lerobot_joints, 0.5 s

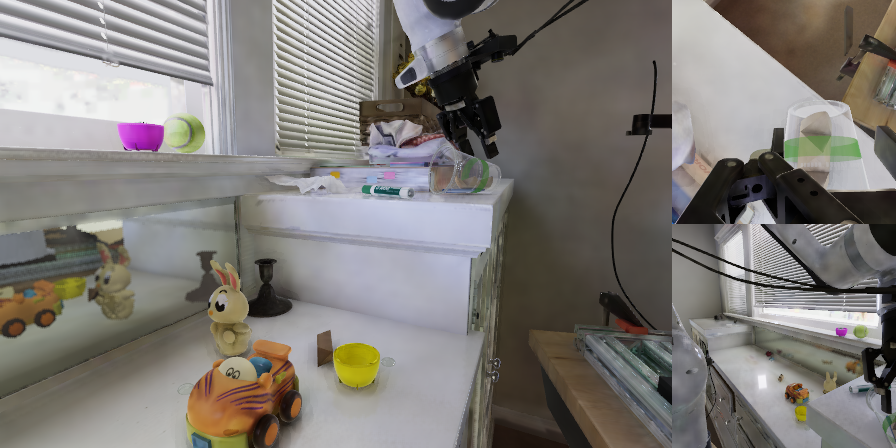R joints -12 -18 -30 -137 -34 106 -52, 355 224 286, 19 -40 -90, -89 -46 2, 67. Camera -380 333 267, 96 22 -16, 22 -98 0
{"j1.pos": -12.1, "j2.pos": -18.2, "j3.pos": -29.7, "j4.pos": -136.5, "j5.pos": -34.4, "j6.pos": 105.8, "j7.pos": -52.2, "grip.pos": 77}

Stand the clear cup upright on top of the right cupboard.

{"j1.pos": -12.3, "j2.pos": -17.0, "j3.pos": -29.9, "j4.pos": -138.0, "j5.pos": -34.8, "j6.pos": 108.5, "j7.pos": -49.5, "grip.pos": 77}
